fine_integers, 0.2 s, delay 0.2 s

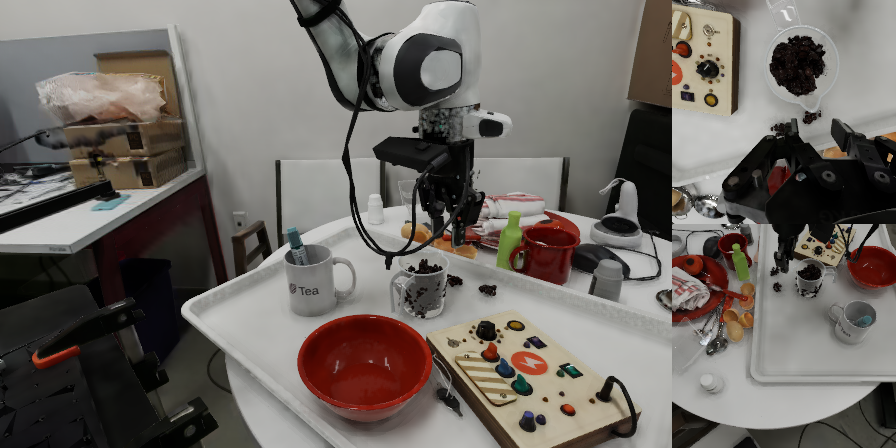R 672 -35 111, 1 -3 -100, 26 97 -3, 41. Camera 155 -369 396, 59 71 -39, 75 -66 -7
67210,-3516,11063,4103,31053,-438,4083

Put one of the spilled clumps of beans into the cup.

69598,-3412,9451,3998,31203,-75,4044
